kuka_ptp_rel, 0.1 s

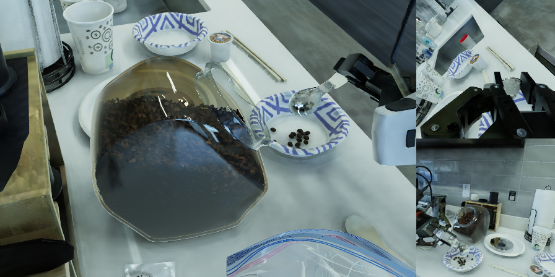R joints 5 10 31 -146 -75 93 18, 427 8 126, 38 -89 -25, -74 -13 -66, 29. Camera 590 610 503, 5 -76 -65, -100 -7 0

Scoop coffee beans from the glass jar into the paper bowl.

PTP_REL {A1 -0.35, A2 -1.20, A3 -0.16, A4 1.08, A5 2.94, A6 0.95, A7 0.18}
GRIP(0.3)
